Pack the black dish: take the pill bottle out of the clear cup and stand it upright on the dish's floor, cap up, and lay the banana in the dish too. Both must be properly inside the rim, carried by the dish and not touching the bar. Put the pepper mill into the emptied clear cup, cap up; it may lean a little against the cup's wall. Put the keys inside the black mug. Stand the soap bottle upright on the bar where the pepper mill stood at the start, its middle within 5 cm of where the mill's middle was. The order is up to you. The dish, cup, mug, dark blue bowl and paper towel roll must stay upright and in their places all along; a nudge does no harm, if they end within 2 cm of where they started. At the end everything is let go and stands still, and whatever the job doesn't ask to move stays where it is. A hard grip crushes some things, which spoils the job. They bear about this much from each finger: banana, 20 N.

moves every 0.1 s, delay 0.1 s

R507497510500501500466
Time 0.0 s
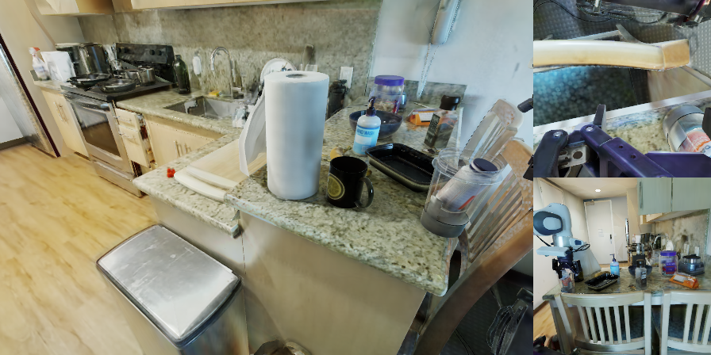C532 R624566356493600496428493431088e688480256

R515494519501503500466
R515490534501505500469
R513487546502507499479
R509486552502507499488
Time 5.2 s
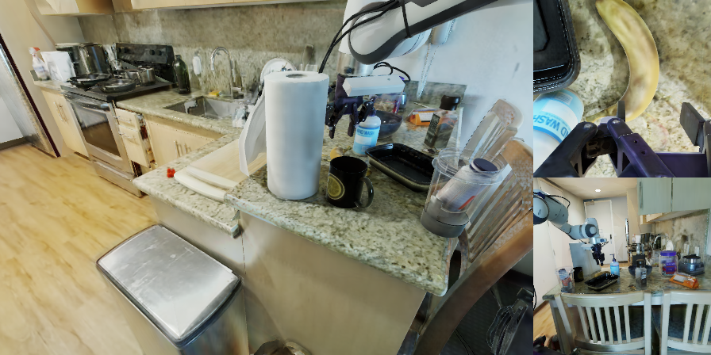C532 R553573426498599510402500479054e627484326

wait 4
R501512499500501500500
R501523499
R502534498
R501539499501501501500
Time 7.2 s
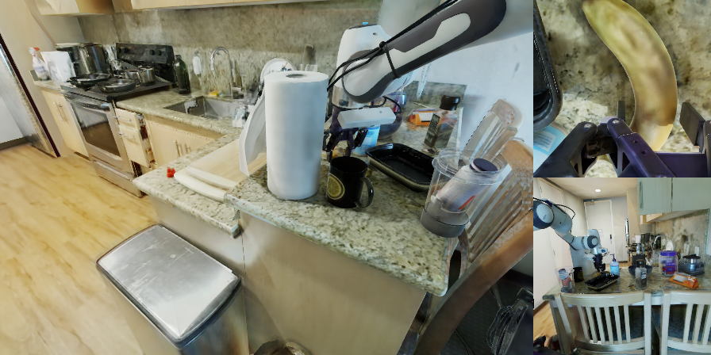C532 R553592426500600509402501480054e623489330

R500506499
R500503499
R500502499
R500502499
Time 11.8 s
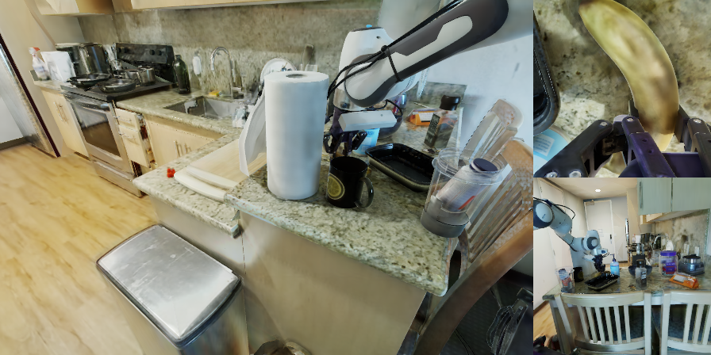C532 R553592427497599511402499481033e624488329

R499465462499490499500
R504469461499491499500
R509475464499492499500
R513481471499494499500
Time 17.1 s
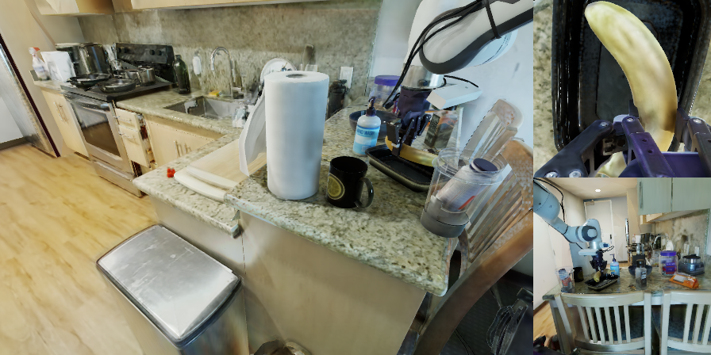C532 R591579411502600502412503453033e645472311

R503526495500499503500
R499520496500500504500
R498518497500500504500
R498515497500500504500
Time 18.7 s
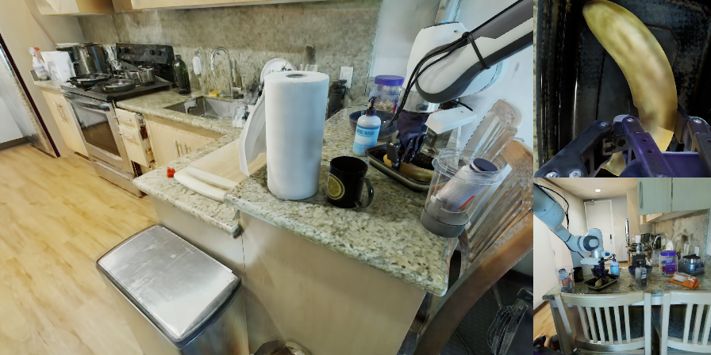C532 R593592411500600502412501452033e643473315

R501501496
R502500496
R502500496
R501500497
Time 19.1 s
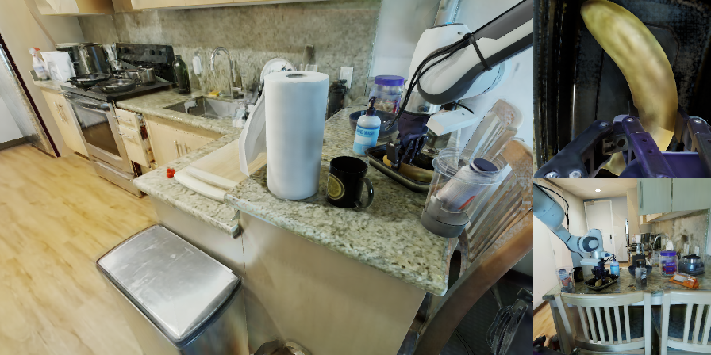C532 R593593410499600502412500452033e643473314

R501500498
hold
hold
hold
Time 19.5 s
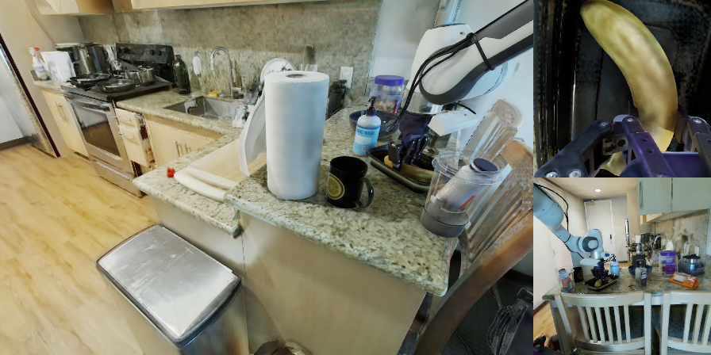C532 R593593410498600502412500453033e644473314

hold
R499500500499499499509
R499500500499499499509
R499500500499500499507
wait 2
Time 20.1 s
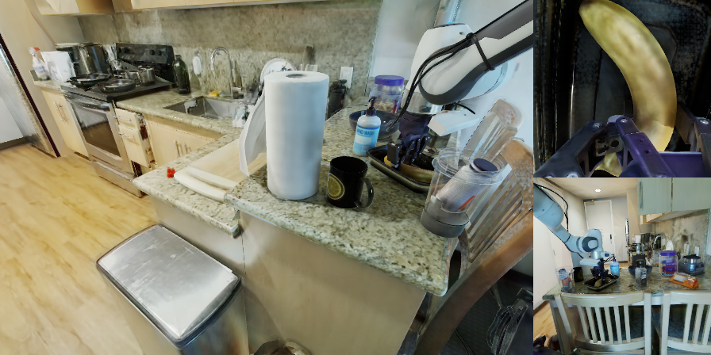C532 R593593409498600502412500452043e644473314

hold
hold
R500499502
R499499503
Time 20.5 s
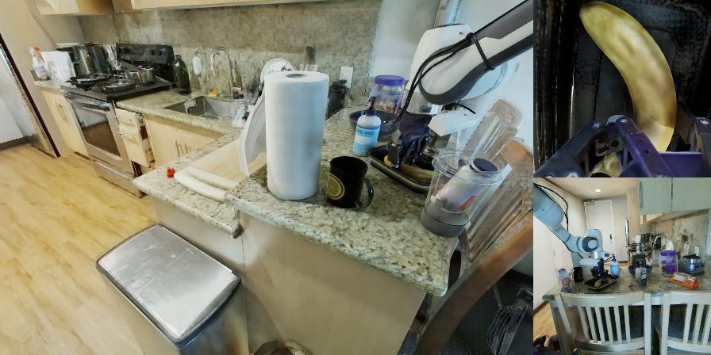C532 R593593409499600501412500452043e644473314

R499500503
R500487502
R500475502
R500460496501498500500
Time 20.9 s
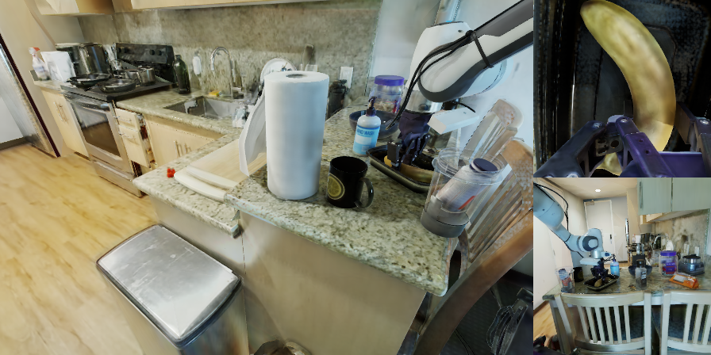C532 R593591410499600501412500452043e644473313

R500448489501496500500
R501441473501493500505
R502437460501491499505
R502438450501490499500
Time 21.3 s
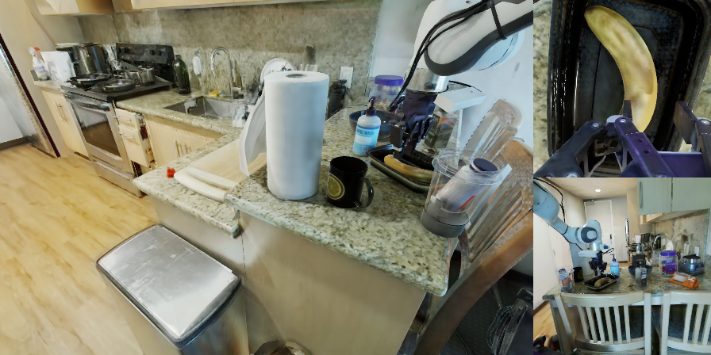C532 R591578407499600500414499450046e648471308

R502439446502489499500
R503443443502489499500
R504447441502488499500
R506459444502489499500
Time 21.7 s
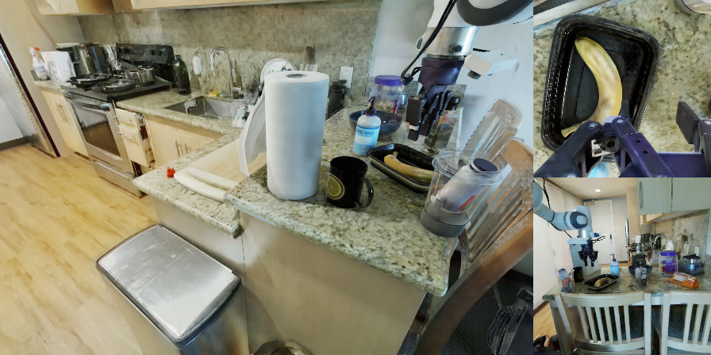C532 R589559393499600499419498442048e656468296

R507469447502490499500
R508478450502491499500
R509489465503493499500
R509496467503493499500
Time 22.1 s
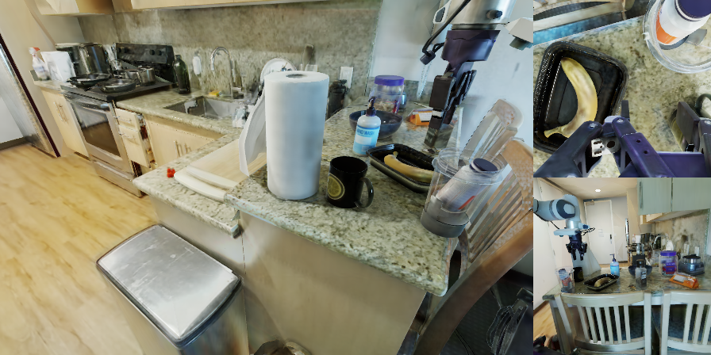C532 R589547378499600498424498435048e664468285

R509501468503494499500
R508503467502494499500
R508503469502494499500
R507503474502495499500
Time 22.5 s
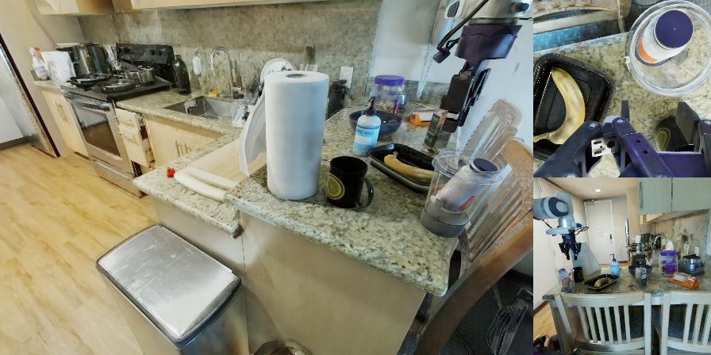C532 R590546368499600498428498431048e669469280

R507503479503496499500
R506504482502497499500
R506504484502497500500
R506504486502497500500
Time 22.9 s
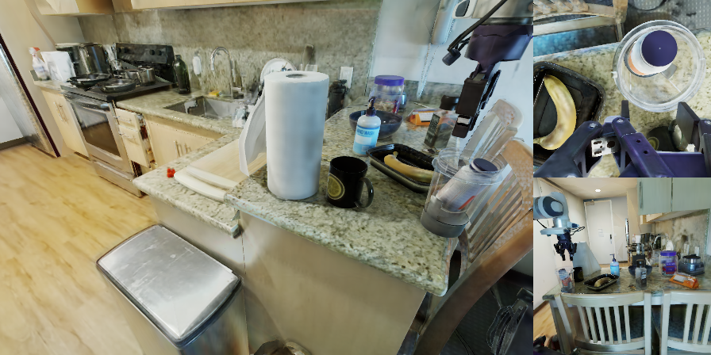C532 R590546363500600498430499429048e672469277

R506504486502497500500
R505503486502497500500
R505503487502498500500
R504503490
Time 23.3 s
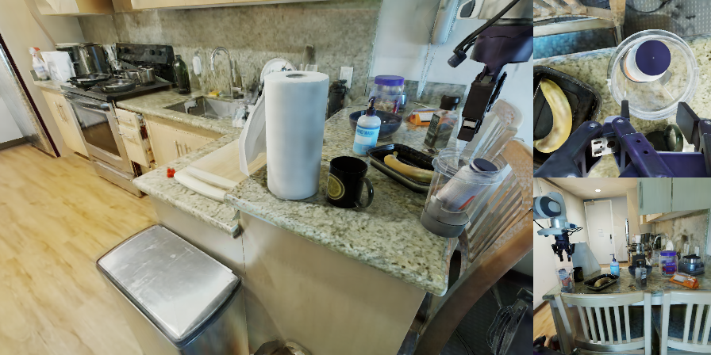C532 R590546361500600499431499428048e674470275

R504503493
R504503494
R503503495
R503503495
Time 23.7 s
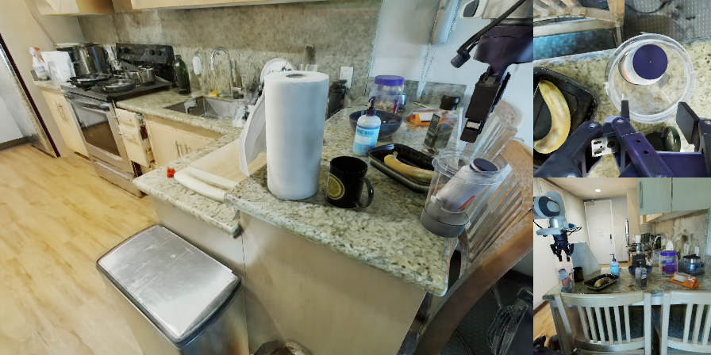C532 R591546359500600499431499427048e675470274

R503503497
R502502499
hold
R500501503
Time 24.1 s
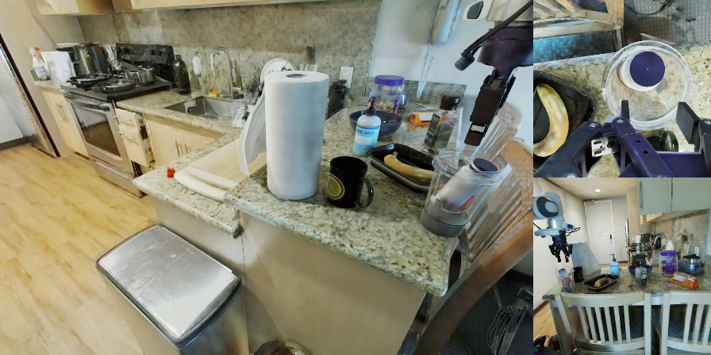C532 R592547357500600499432500427048e676471273

R499501504
R499501504
R500500503
hold
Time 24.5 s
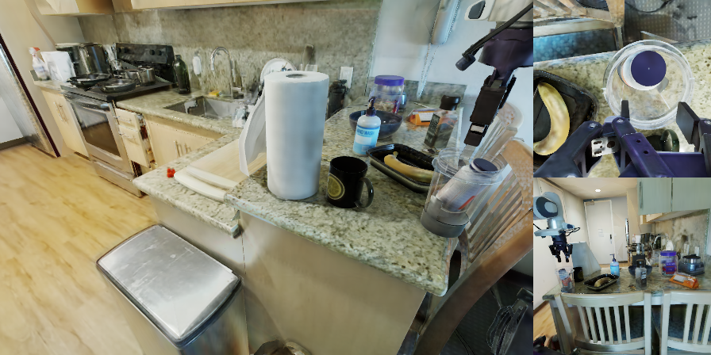C532 R592547358500600500431500427048e676471272

hold
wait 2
R500506499500497499500
R501513497500495499500
R501517496500493500500
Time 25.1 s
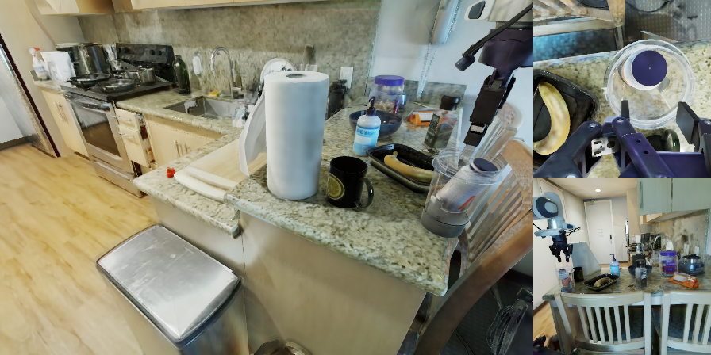C532 R592548358500600500432500426048e676471272

R502519496500493500500
R502516495500494500500
R502513495500494500500
R503510495500496500500
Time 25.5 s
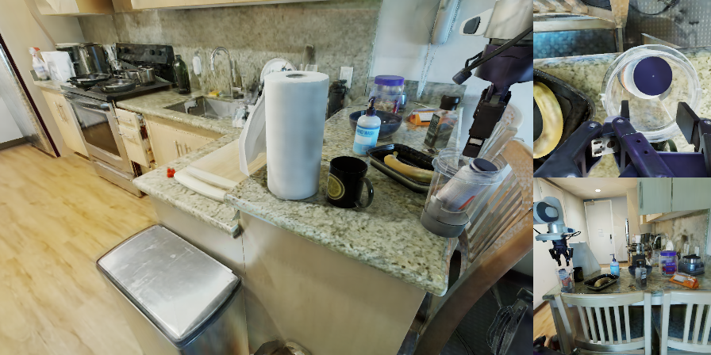C532 R592553357500600500437500422048e676471272

R503508494500497500500
R504507494
R505506494
R505506494
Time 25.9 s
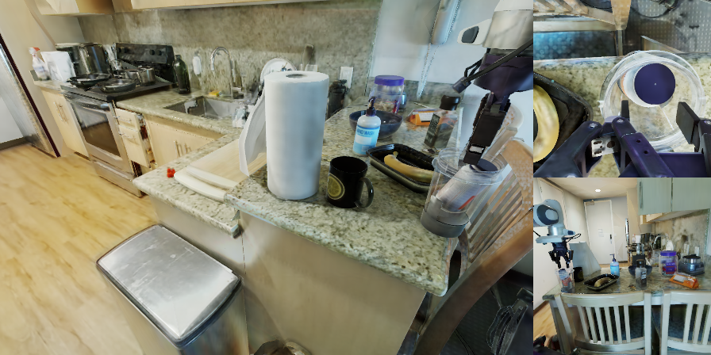C532 R593556356501600499438500421048e676471272

R505506494
R506506494
R506507494
R506507494
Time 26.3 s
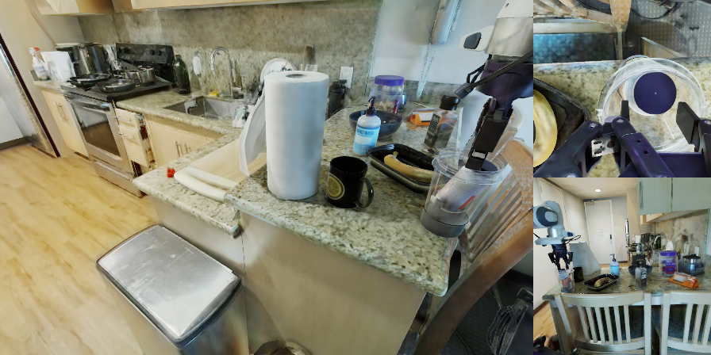C532 R594558355501600499438500421048e677472271

R506506494
R505505495
R505504496
R504502497
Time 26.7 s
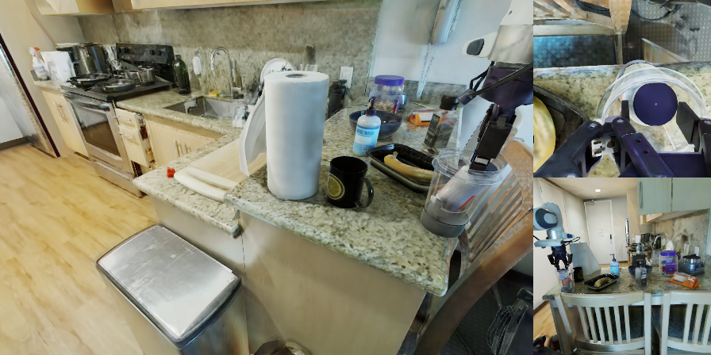C532 R595560354501600499439500421048e678472270

R503501497
R502500498
R502500498
R501499499501499501460
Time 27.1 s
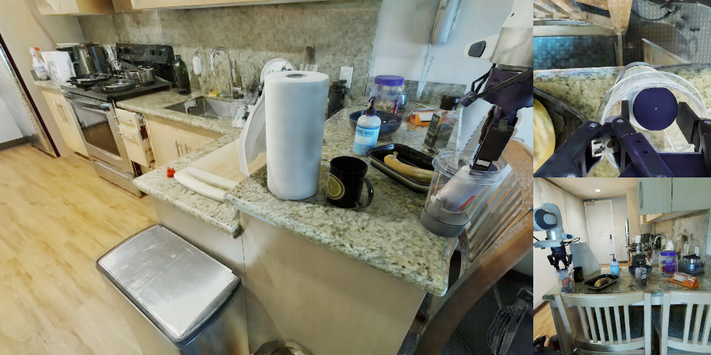C532 R596560354501600500439500421048e678472269

R501499499501499501460
R501499498500499501460
R501500498500499501461
R500500499500499500461
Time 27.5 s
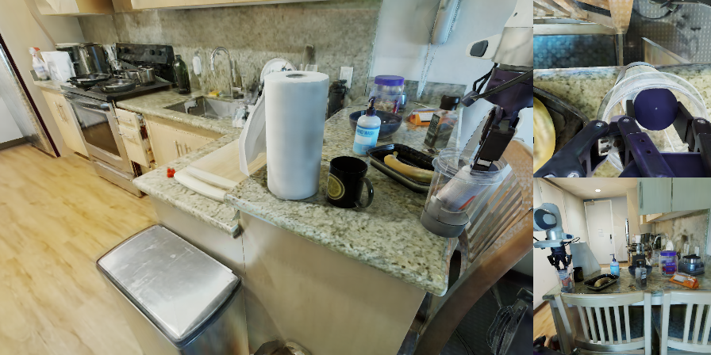C532 R596560354500600500439500421039e679473269

R500500499500500500461
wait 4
R499495501
R497491502
R496479503
R495467504
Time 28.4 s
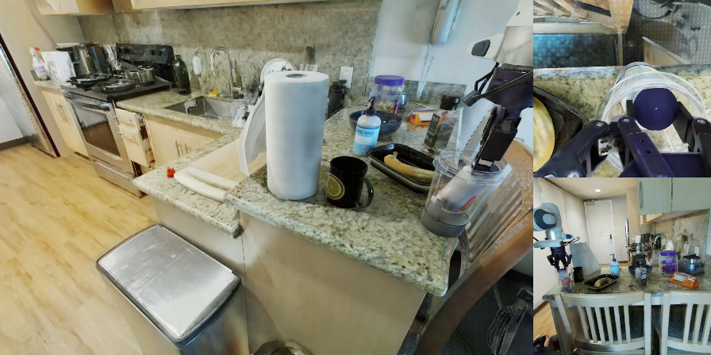C532 R596560354500600501440500420039e680473269

R496451502
R498441501
R499435500
R499434499
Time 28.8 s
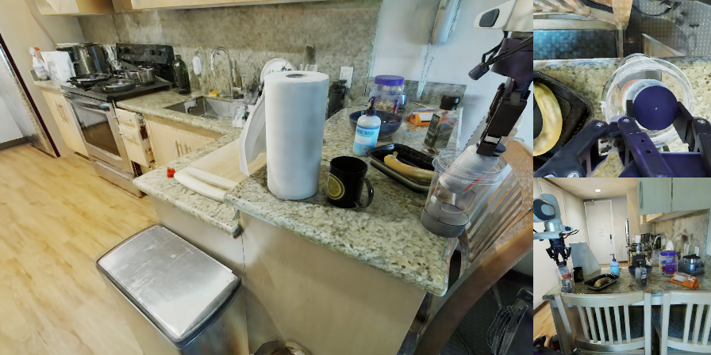C532 R595545355499600502440501420039e681473268

R499438499
R498443500
R497461500
R497477500
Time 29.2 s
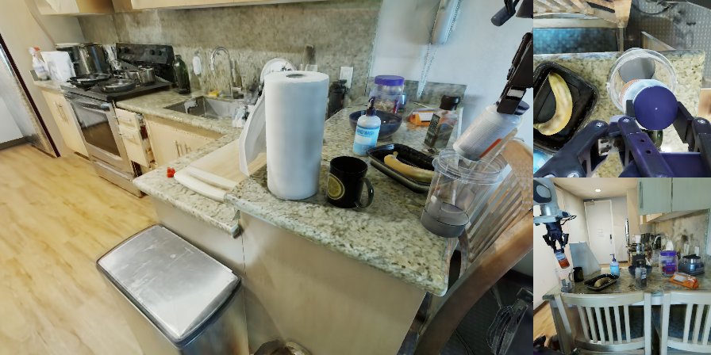C532 R596529354498600502440501420039e681473268

R496490500498500498490
R496496500497500497490
R496497500497500497490
R497497501498500498490
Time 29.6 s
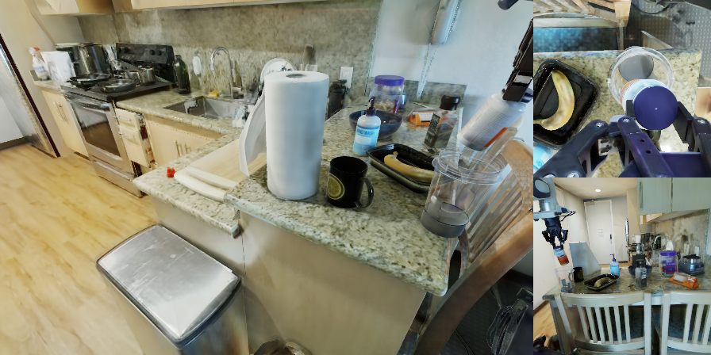C532 R596527354498600502440501420039e681473269

R496496501
R497497500
R499498499
hold
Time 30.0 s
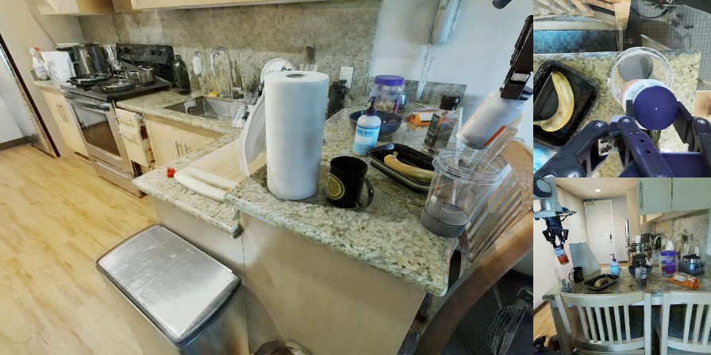C532 R595527355500600501440500420039e679472270

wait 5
R503496511499501499490
R505492524498501499490
R508492538496501498490
R510495549496500497490
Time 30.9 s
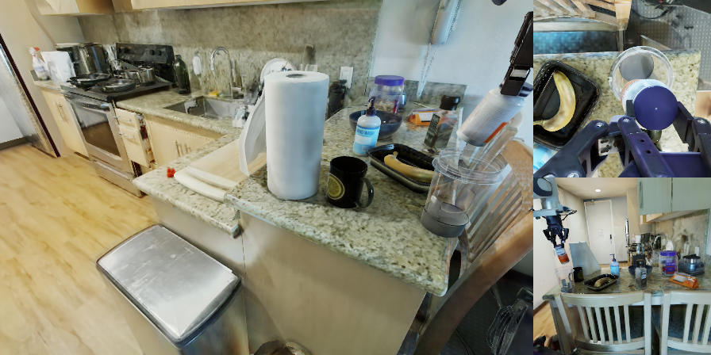C532 R595525358500600499438500421039e677471273

R511499556495499496490
R508501544496498496490
R507506543496498496490
R507511544496497495490
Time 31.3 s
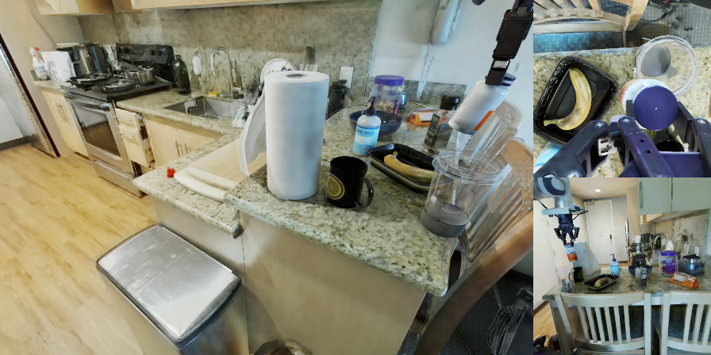C532 R598525369501600495438497422039e671469279

R509514548496497495490
R508512539497498496490
R507516539497498496490
R506519540497498496490
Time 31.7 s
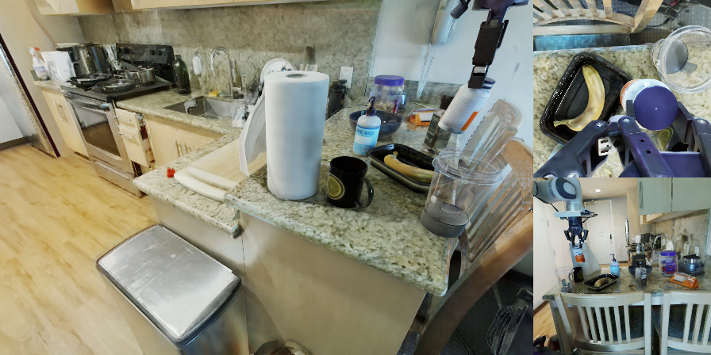C532 R599529379504600491438496422039e665468287

R506523544496497496490
R505518537497497496490
R505521539497498496490
R504523541497498497490
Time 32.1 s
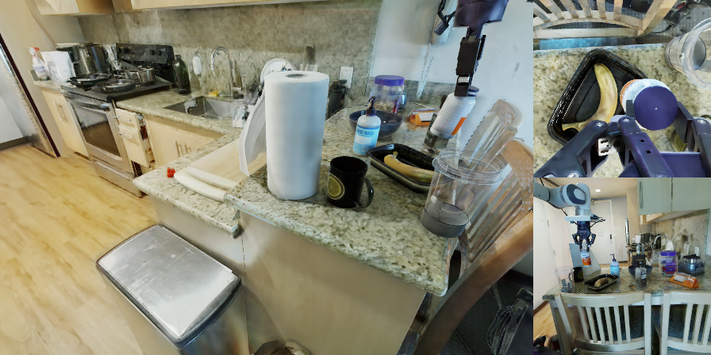C532 R601535389508599487438495422039e658468295

R504526544497498497490
R503521537498498498490
R502523539497498498490
R501524540497498498490
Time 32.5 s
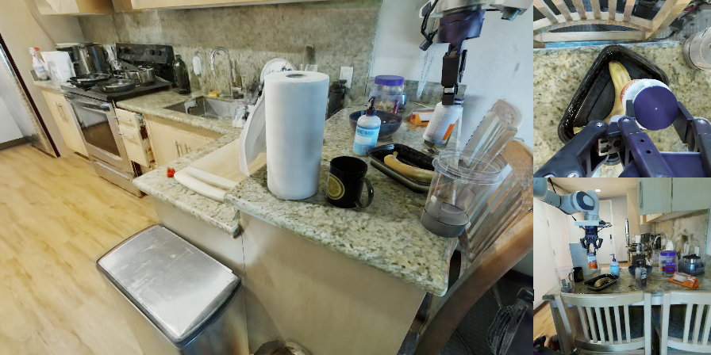C532 R602543399512598483438494422039e651470305

R501524541497498499490
R502528542496498499490
R502531543496498499490
R501524534497498499490
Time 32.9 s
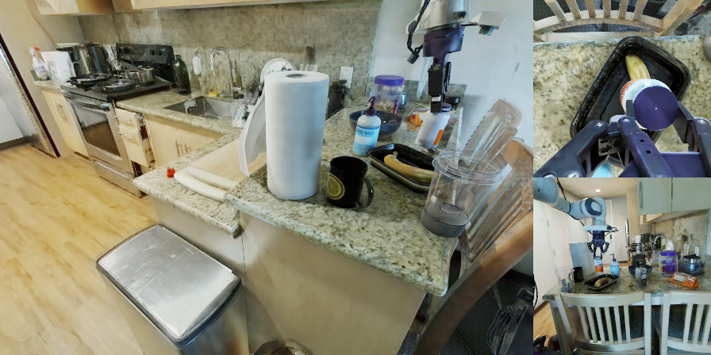C532 R603549407514597481438494422039e645472313

R500524529497499499490
R499524525496499499490
R499524518497499500490
R500526513497498500490
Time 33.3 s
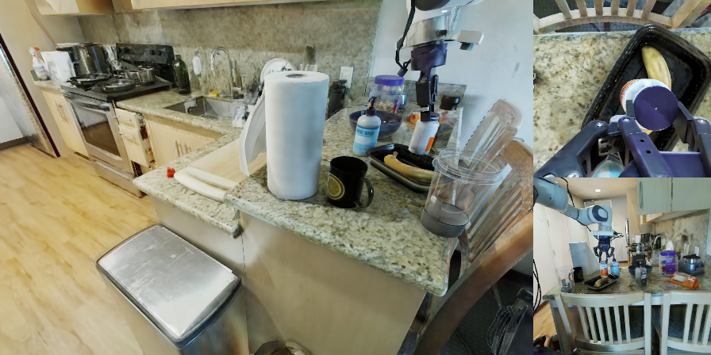C532 R603557414517596478437493422039e640477321

R500525509
R500523508
R500518508
R500516506501499503490
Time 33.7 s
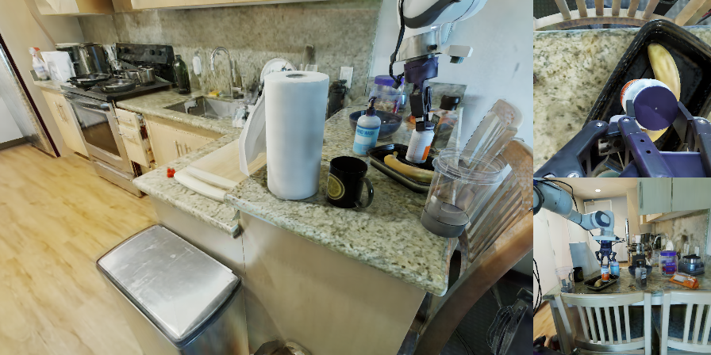C532 R603564416519595475438492422039e638479324

R501515505501499503490
R501515504501499503490
R501515503501499503490
R501513503501499503490
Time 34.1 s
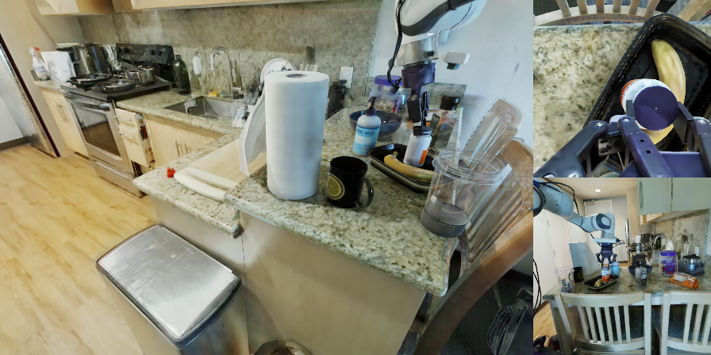C532 R603567416519595475438492422039e637480325

R501513502501499503490
R501513502
R501513502
R501510503
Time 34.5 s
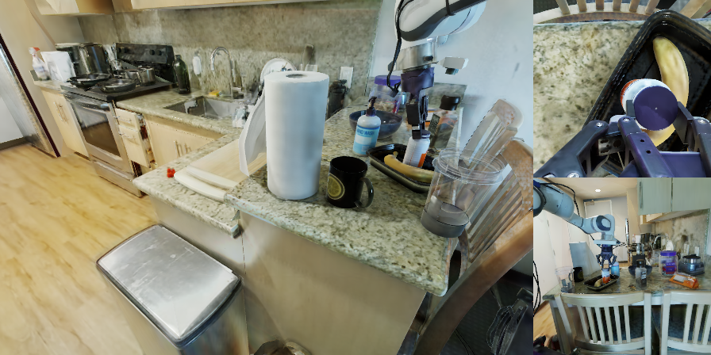C532 R603570416518595475437492422039e637480325

R501508503
R501506503
R501505503
R501505503
R501505503
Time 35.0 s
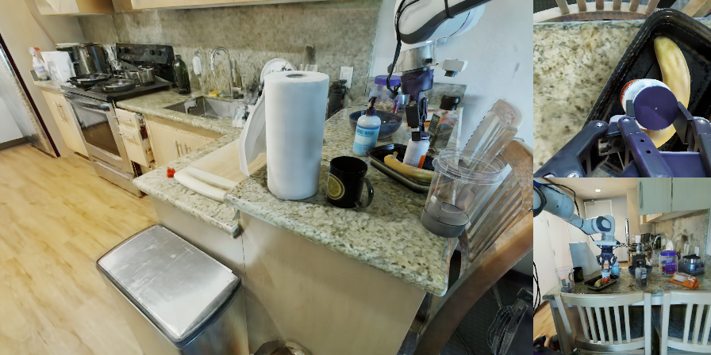C532 R603571416518595475438492422039e637480325

R502505502
R502503501
hold
hold
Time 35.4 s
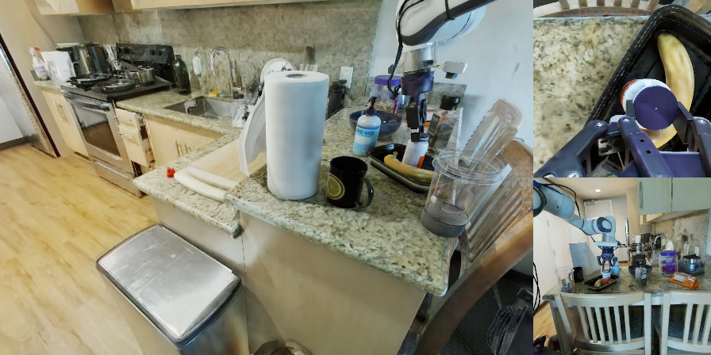C532 R603572417517596476438491422039e637480326

hold
hold
hold
hold
hold
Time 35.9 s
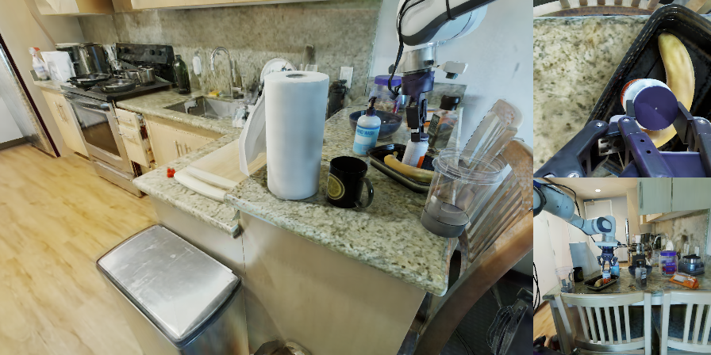C532 R604572417516596476438491422039e637480325

hold
hold
R500501499500500499524
R500501499500500499524
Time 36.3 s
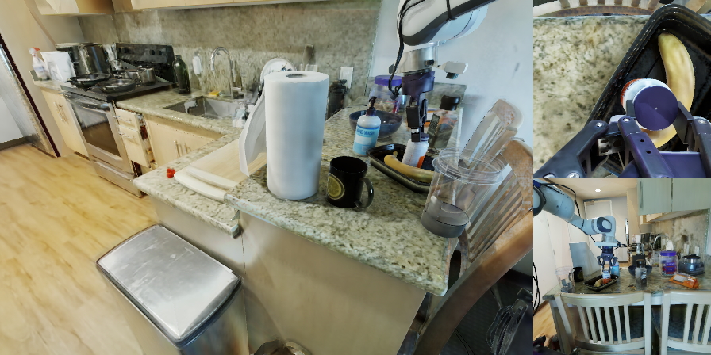C532 R604572417516596476438491422039e637479325

R500501499500500499524
R499499499500500500516
R499497501500500500508
R499496501
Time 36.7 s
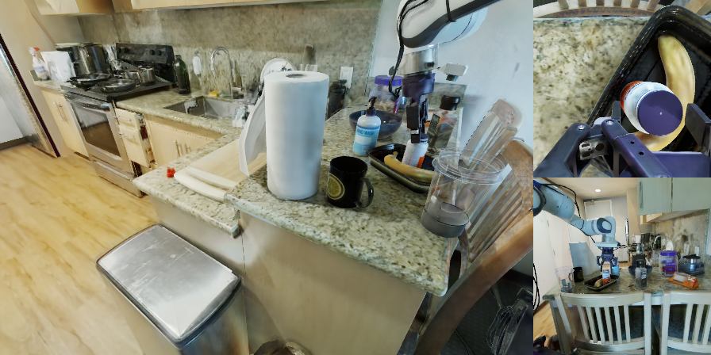C532 R604573417516596476438491422063e637479325

R499496501
R499496501
R499497501
R499498501
hold
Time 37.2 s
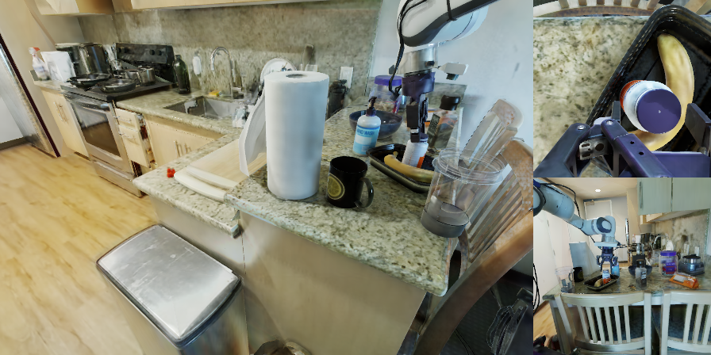C532 R604572417516596476439491422063e637479325

hold
R501488501500502499500
R502477501501504500500
R513465512504511500514
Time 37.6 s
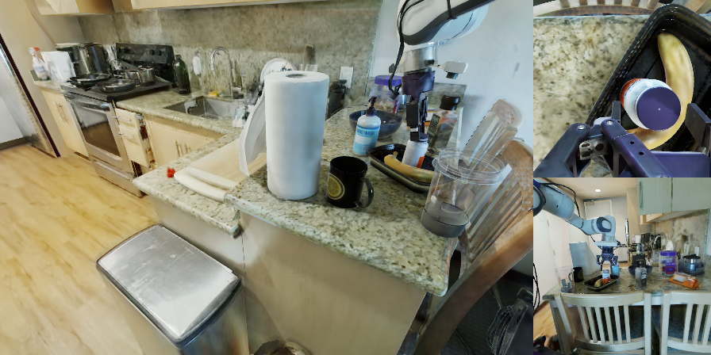C532 R603570417516596477439491422063e638479325

R525457521507518501514
R533459526507520501511
R535466527506519502500
R532473526504518502500
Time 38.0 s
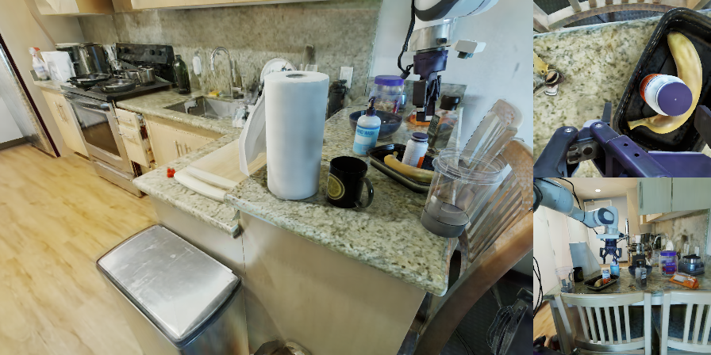C532 R610559424512598482429496430077e641478324

R522483519502514501500
R521487520502514501500
R522488524503514500500
R526487529504516500500
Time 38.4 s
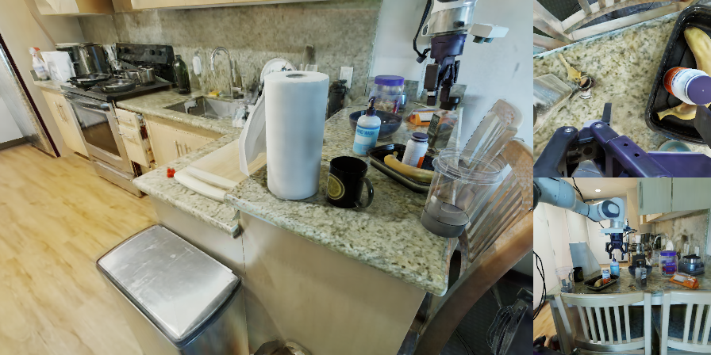C532 R620551431507599486419498441077e644478325

R521491524503513500500
R523493527503514501500
R525494529504515501500
R529493534505517501500
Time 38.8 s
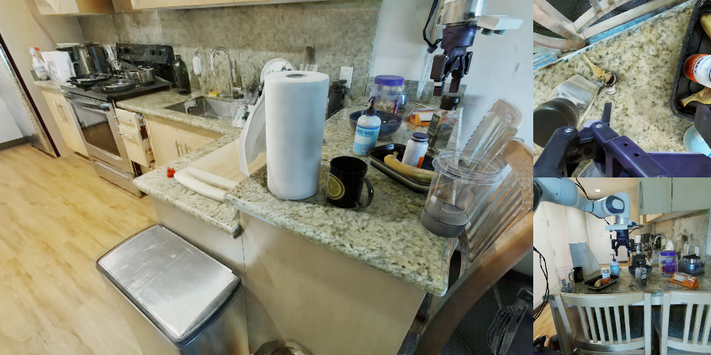C532 R626547437505599490414499449077e645478327

R523496529504514501500
R522498530504514501500
R520499530504514501500
R520500531504513501500
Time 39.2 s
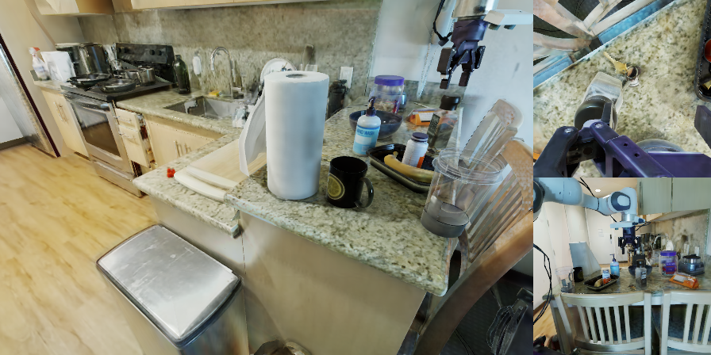C532 R635545444502600493408500461077e646480330

R519501529504512500500
R515502525504510500500
R512503522503509500500
R509503519503508500500
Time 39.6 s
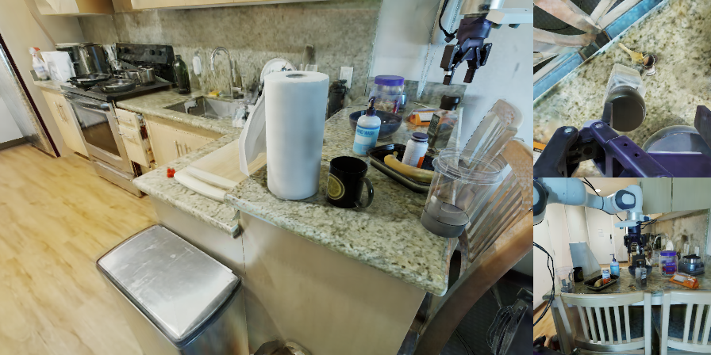C532 R641543450501600497405500470077e647482333

R509503518502507500500
R508503516502507500500
R508503516502507501500
R508503515502506501500
